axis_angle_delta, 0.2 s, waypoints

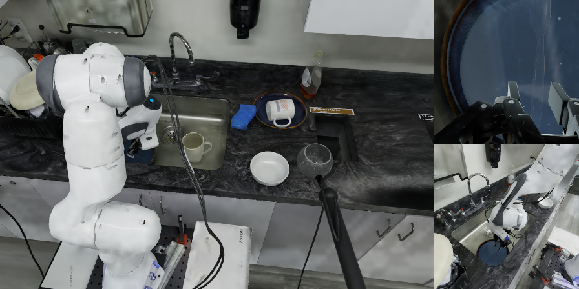R 458 154 -71, 4 39 -92, 99 -15 -2, 34. Camera -263 -297 944, 62 9 -78, 14 -99 0

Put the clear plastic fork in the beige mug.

position: 1.1 0.1 -0.1; rotation: 0.57 -0.71 -0.41 1.4; gripper: 3.4
